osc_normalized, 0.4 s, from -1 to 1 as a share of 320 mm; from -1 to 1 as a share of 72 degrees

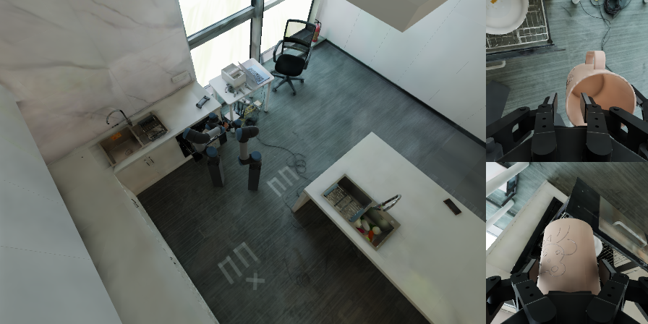R 411 135 435, 28 52 -81, -96 18 -22, 74. L 389 200 456, 16 -28 -95, 58 -75 32, 30. Camera -1284 -242 2874, 45 5 -89, 11 -99 0

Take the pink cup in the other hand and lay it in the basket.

[0.000, 0.000, 0.000, 0.000, 0.000, 0.000, 0.19, 0.002, -0.003, -0.012, 0.000, 0.000, 0.000, 0.30]
